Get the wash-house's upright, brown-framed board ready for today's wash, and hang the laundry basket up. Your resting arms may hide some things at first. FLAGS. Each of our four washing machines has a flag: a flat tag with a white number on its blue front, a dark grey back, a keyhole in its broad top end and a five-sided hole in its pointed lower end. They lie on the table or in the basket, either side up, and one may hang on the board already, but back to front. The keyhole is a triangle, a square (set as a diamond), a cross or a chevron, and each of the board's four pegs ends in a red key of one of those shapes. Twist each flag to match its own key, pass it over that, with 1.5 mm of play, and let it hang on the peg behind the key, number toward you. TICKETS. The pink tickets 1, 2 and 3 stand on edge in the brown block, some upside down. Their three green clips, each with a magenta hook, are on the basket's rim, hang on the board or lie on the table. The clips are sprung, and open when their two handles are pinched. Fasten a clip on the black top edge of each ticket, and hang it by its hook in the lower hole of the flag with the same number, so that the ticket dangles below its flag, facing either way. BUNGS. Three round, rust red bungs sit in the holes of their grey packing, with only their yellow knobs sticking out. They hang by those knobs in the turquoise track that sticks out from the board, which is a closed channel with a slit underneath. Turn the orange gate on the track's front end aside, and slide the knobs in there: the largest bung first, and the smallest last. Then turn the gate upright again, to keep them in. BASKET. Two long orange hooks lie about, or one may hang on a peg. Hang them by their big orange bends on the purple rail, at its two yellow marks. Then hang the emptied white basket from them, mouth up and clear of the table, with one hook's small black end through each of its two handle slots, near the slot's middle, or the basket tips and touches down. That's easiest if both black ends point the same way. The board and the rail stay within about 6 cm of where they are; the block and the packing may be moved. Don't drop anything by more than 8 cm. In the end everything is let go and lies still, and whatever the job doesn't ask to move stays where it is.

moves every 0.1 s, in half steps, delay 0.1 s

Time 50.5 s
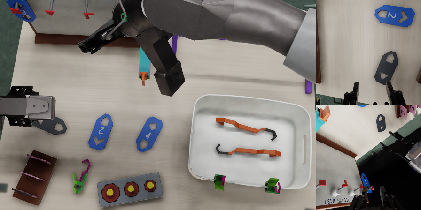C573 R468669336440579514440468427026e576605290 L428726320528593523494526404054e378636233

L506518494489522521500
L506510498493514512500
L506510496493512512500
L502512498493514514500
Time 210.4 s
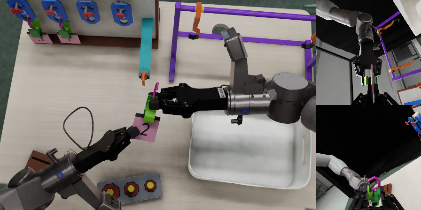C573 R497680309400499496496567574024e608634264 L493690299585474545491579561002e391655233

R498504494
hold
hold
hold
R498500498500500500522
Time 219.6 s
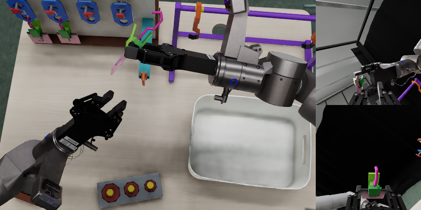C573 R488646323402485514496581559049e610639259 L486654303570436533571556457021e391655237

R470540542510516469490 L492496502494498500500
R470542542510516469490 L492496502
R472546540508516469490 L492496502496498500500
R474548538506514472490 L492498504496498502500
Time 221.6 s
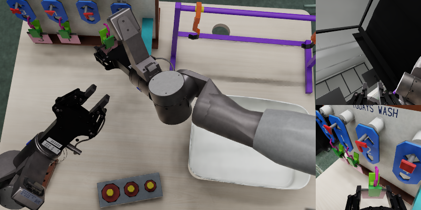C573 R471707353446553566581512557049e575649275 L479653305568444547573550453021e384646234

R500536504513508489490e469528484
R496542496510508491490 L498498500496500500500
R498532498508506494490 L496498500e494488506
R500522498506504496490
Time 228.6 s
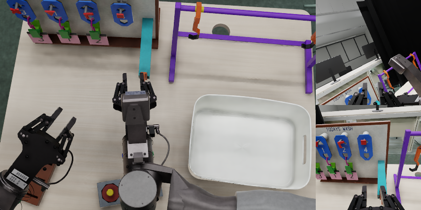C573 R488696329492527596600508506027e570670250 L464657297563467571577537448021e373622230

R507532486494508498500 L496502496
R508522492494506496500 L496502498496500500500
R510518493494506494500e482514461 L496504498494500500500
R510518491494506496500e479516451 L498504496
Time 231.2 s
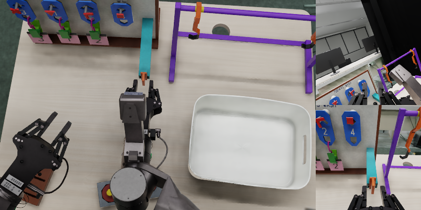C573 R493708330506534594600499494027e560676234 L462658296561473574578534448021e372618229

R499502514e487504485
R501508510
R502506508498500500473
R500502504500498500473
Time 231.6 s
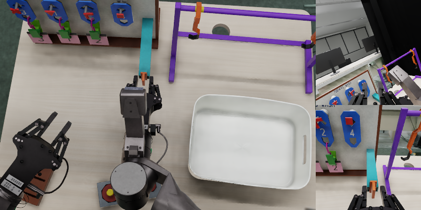C573 R493709333506534594600499494021e559676233 L462658296561473574578534448021e372618229

R500498502500498500485
R500498502500500500495
R500498502500500500495
R500498502500500500495
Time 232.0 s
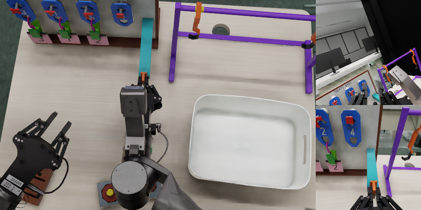C573 R493709333505534594600499495006e559676232 L462658296561473574578534448021e372618229

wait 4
R500498502503500516495
R500498502504500532495
R500498502502500538495
R500498500502500536495
R500498500502500536495
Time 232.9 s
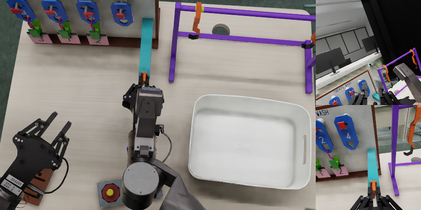C573 R493709333498533594598520495006e562677230 L462658296561473574578534448021e372618229

R500498502502500536495
R502498502502500538495
R502498502502500538495
R502498500502500536495
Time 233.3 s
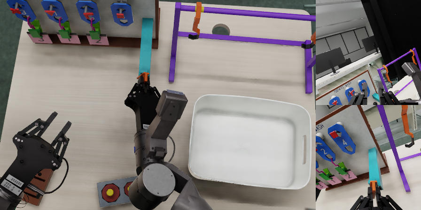C573 R493709333489530595589546495006e565677226 L462658296561473574578534448021e372618229

R502498500502500536495
R502498502502500536495
R502498502502500536495
R502498500502500536495
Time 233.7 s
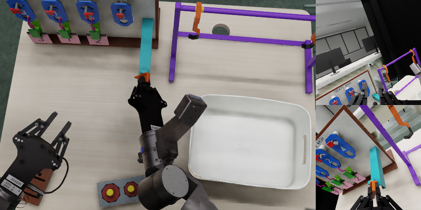C573 R493709333481525595573568496006e567677223 L462658296561473574578534448021e372618229

R502498500502502536495
R502498502502502536495
R504498502502502536495
R504498500502502536495
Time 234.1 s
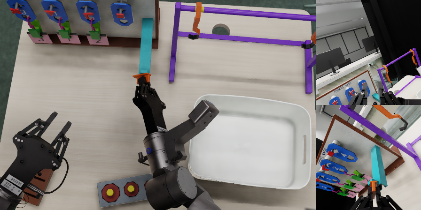C573 R493709333475518595552585497006e567677220 L462658296561473574578534448021e372618229

R504498500502502536495
R504498500502502536495
R504498502504502536495
R504498502504502536495
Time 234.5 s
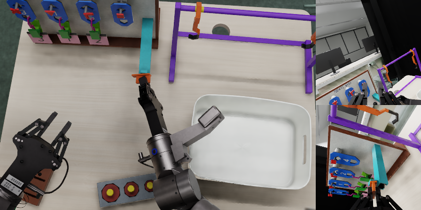C573 R493708333472510595528596498006e565677217 L462658296561473574578534448021e372618229

R504498500502502536495
R504498500501502522521
R504498502500502506521e504500504
R502500500500500500516e506500506
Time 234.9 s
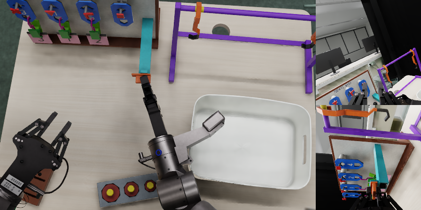C573 R493708333471503596509600500016e563677215 L462658296561473574578534448021e372618229

hold
R498502498
R500504498
R500502496
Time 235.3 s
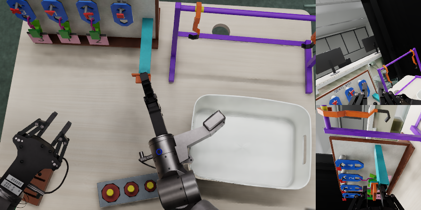C573 R493708333471502596509600500025e563677215 L462658296561473574578534448021e372618229

R500502498
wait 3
R505502482
R510500465
R512500457
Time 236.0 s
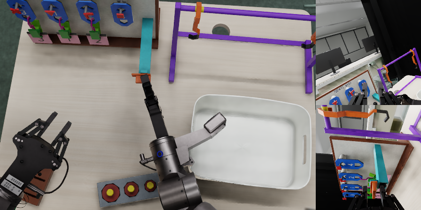C573 R494708331471503596509600500025e565677214 L462658296561473574578534448021e372618229

R512498457
R508488461505490490510
R504480468511480479510
R504478470515476475506
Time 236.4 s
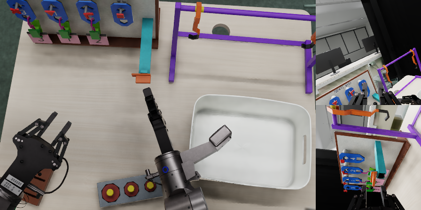C573 R496707323466502594514599503031e571676209 L462658296561473574578534448021e372618229

R502480470517474475500
R500484468517474475500
R500488466517474475500
R496490462515474475500
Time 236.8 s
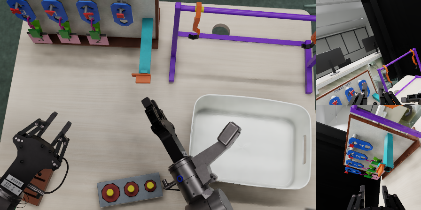C573 R496703316450500586530594518035e584673210 L462658296561473574578534448021e372618229

R496494462517474477500
R494496460517474477500
R494500460517474477500
R492500458517474477500
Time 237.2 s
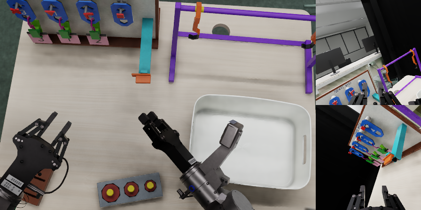C573 R494703308434500575540585535035e594669212 L462658296561473574578534448021e372618229

R489504457517474477500
R489506455517474477500
R489508455519474477500
R487510455519474477500e520486503
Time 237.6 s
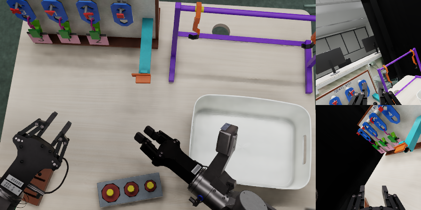C573 R492704299422505562546572553035e600665214 L462658296561473574578534448021e372618229

R485512455517476477500e516488503
R487514457517478477500
R487516455519476477500
R485518457519476477500
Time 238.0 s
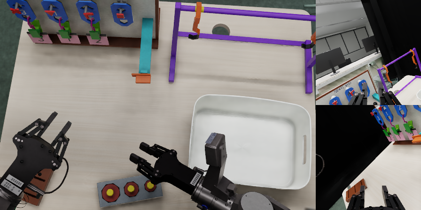C573 R489708289413512548546556569035e604662216 L462658296561473574578534448021e372618229

R486522459517476477500
R486522461517476477500
R486524463519476477500
R484526465519476477500
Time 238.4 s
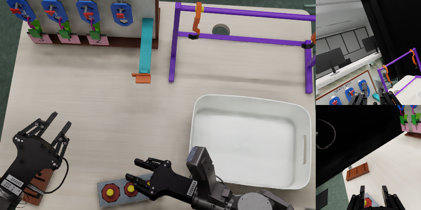C573 R486713280409523534541538583035e606661219 L462658296561473574578534448021e372618229

R484528469519476477500
R484530473519476477500
R483530477519476479500
R487514487511484489500
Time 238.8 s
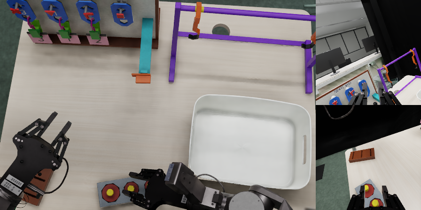C573 R484720273409536522530520593035e606660222 L462658296561473574578534448021e372618229

R490514493509486489500
R489524491511484485500e487510511
R487520491511484487500e487510511
R492508496506492496500
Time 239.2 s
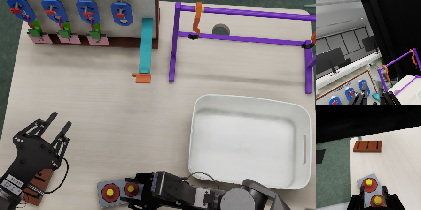C573 R482725271411543515521509597035e605662225 L462658296561473574578534448021e372618229

R492508498504494496500
R492512498506492494500
R492512498506490494500
R494512498506490494500
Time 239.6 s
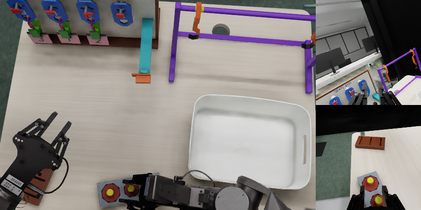C573 R481728270412547512516505599035e603662227 L462658296561473574578534448021e372618229

R494512498508490494500
R492510498508490494500
R494506500504494498500
R494500500
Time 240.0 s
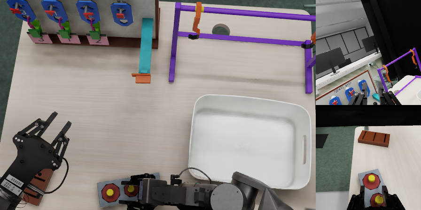C573 R480730270414550508510500600035e602663229 L462658296561473574578534448021e372618229

R498498500
R496496498
R496496500
R496496500
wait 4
R486508499
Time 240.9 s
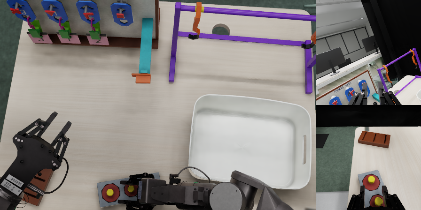C573 R480730270414550508509500600035e601663230 L462658296561473574578534448021e372618229

R476514497
R476512499
R482512501
R486512503
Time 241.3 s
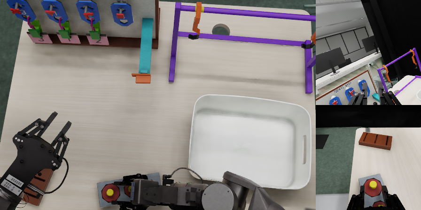C573 R476732269413550508509500600035e598665231 L462658296561473574578534448021e372618229

R486512503
R488510503
R490508503
R490508503
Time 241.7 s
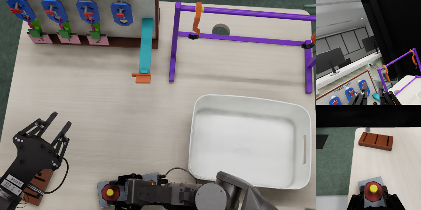C573 R473734270414550508509500600035e595667231 L462658296561473574578534448021e372618229

R488508503
R494506500500502500473
R498504502500502500473
R502504500500500500484
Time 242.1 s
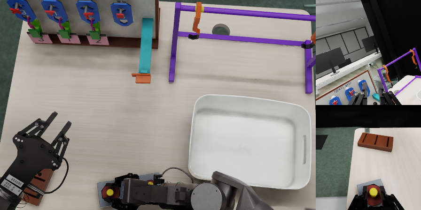C573 R471735270414550508509500600020e594668232 L462658296561473574578534448021e372618229

R502504500500500500493
R502504500500500500493
R502504500500500500493
hold
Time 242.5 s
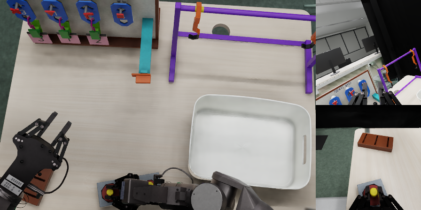C573 R471735270413549508509500600016e594668232 L462658296561473574578534448021e372618229

hold
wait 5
R502490500
R502476500
R500464500
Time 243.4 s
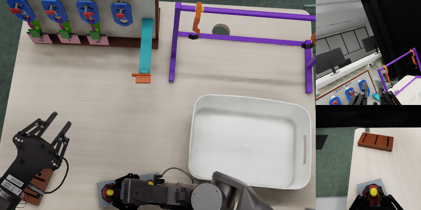C573 R471734270414550508509500600016e594668231 L462658296561473574578534448021e372618229

R498460500
R507452518510506505490 L510518505498496498537
R514442535519512511490 L521538511496494496537
R520442541517512513490 L523548511496496494525
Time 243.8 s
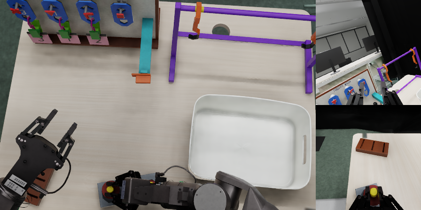C573 R472726272413547513512495599016e597666231 L464660296560474575579533448042e373621228

R523446543511510515490 L521550509494496496507
R523448549507510516490 L518550507494496496500
R525452551505510514490 L520550505494498496500
R525454553503512514490 L518552507494500498500
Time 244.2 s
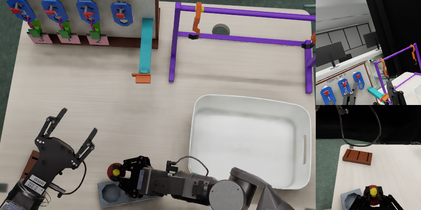C573 R477716281410537523521490597016e602663229 L468670298558475578581528449057e377633225

R527456557503512512490 L518552507494500498500
R525458557505514510490 L516552507494500498500e525546481
R525458559505514510490e506498492 L518552505494500498500e527544480
R523458557504516508490 L513554509494498498500
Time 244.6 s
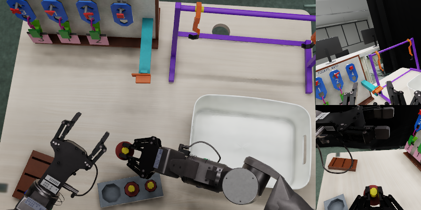C573 R482709293410530532530490595016e604661229 L472681299558478579581525447057e381642223

R523460559506518508490 L515554509
R519458557506518506490 L517552511496500498500
R519460557506520504490 L517552511494500498500
R510470533506512504490 L510530507
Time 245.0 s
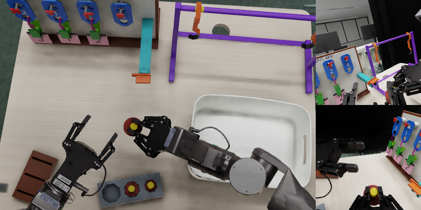C573 R487702305414526545543488590016e604662228 L475692301557481580582522447057e387650222

R500476528504512500490 L510526505496498500500
R494474534504516498490 L512532507
R490466535506516498490 L512534507496498498500
R483480513500508498490 L510526507
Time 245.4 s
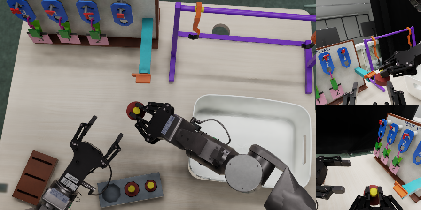C573 R488698312420526554552485584016e603663228 L477698302556483581582520447057e390654222

R478490495496502498490 L510518505496498498500
R479494489496500498490 L508514506
R481494491498498498490 L508512504496498500500
R484494493 L506512504
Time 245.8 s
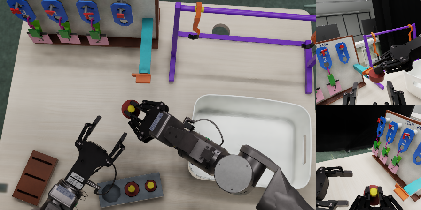C573 R485698312423530556554485583016e601664228 L478702303555484582583518448057e393657222

R484494493498498500490 L506510504
R484494493496500498490 L506510504498498500500
R484492493 L506510504
R488490495 L506506502
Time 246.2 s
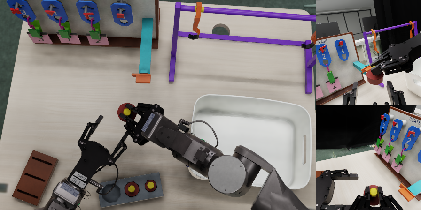C573 R483699310423533555553486583016e599665229 L479704304554486583584518448057e394658222

R494494498
R496494500
R496494500
R496492498
R498494498
R498494500
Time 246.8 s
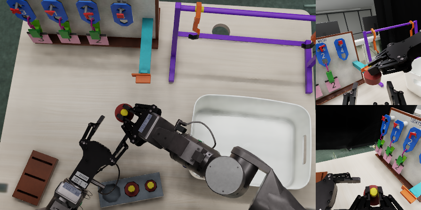C573 R482698310423533555553486583016e599665229 L479704304554486583584518449057e395659222

hold
hold
L509502514498500500500
L515502525498502502500
L518498527
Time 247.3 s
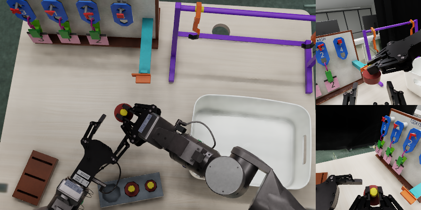C573 R481698310423533555553486583016e599665229 L481705306554487583584517448057e395659223

L513496521
L511496517
L509496514
L509498512
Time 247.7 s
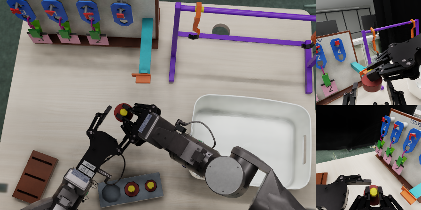C573 R481698310423533555553486583016e599665229 L483704310555487583583518448057e396661225

L509498512
L507498512
L507498512
L504498508
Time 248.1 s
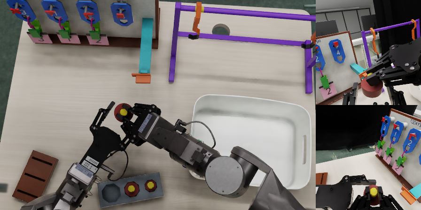C573 R481698310423533555553486583016e599665229 L485704312555487583583518448057e397661226

L502498504500500500472
L500500500500502500472
L500498500500502500482
L500498498500500502489
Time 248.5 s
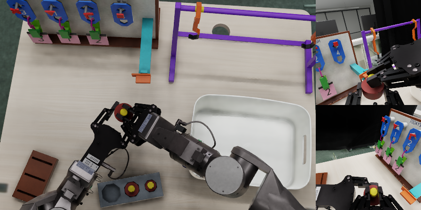C573 R481698310423533555553486583016e599665229 L485704313555487583583518447041e398662226

L502500498500500502489
L502500498500500500489
hold
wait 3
R500500500498500498520
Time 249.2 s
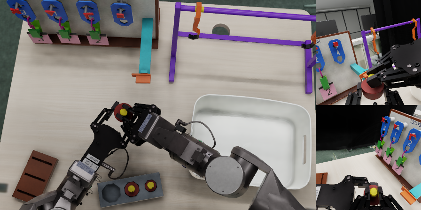C573 R481698310423533555553486583016e599665229 L485704313555488583583518448041e397662226

R500500500498500498520
R500498500500500500516
L496500502
L496500502
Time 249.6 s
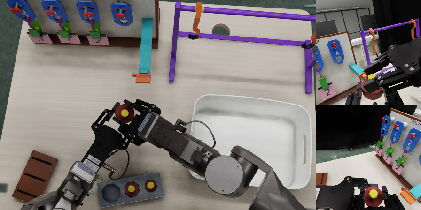C573 R481698310423533555553487584034e599665229 L486704313555488582583518447041e398662226

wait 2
R514496491
R527490480
R535488478
R535486476
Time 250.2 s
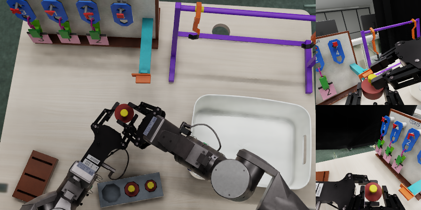C573 R485696308423533554553487584035e602663227 L485704313555488583583518447041e397661226

R520514469498490498500 L493516510496506508490
R504544462496478496500 L485532521495514516490
R502560460494478494500 L486540527493516518490
R504556462496482492500 L490542529491514517490
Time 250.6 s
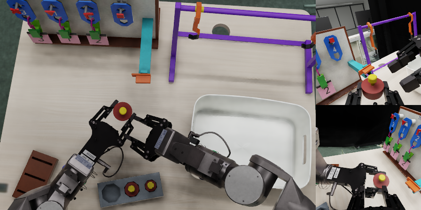C573 R487700300418535546545488589035e606660226 L484708315561494579578522442041e395660229

R506554458496484492500 L498542526489512513490
R505552456494484492500 L502542526487510511490
R507552455493486490500 L515540521486506507490
R509550455493486490500 L525536519486504503490
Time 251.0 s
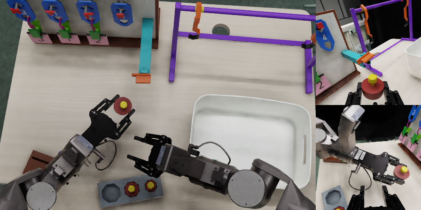C573 R488711291416541534533490594035e608659226 L484717320567506574572522434041e395659234

R511550453492486492500 L540524506492496492490
R513550455492486492500 L544510499497488486490
R513550455490484493500 L542502492499486480490
R514546457490484495500 L530498494501484480490e547534475
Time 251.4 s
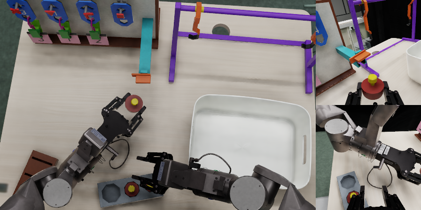C573 R489721281415547522522494597035e608658226 L490720322563506577576514437041e401664234

R511530475496490498500e498504494 L516500497499490488490e531522480
R509524477496492498500e498504494 L510500503495492490490
R506524474494490498500 L506498508495492488490
R507524476496490500500 L510496505495494488490
